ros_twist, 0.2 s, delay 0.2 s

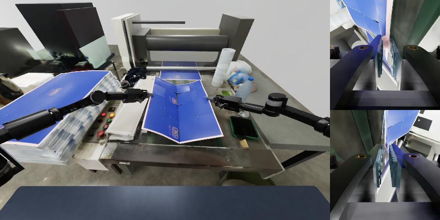R 748 -317 130, 71 62 -33, 2 44 90, 9. L 761 108 153, 63 -62 -46, 3 61 -79, 9. Base. Camera 110 1 647, 71 0 -70, 0 -100 -1

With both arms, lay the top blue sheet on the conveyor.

right_twist: {linear: {x: 0.021, y: -0.042, z: -0.026}, angular: {x: -0.07, y: -0.01, z: -0.02}}
right_gripper: {position: 0.000}
left_twist: {linear: {x: 0.021, y: -0.046, z: -0.022}, angular: {x: 0.04, y: 0.01, z: 0.02}}
left_gripper: {position: 0.000}
cmd_vel: {linear: {x: 0.000, y: 0.000}, angular: {z: 0.00}}
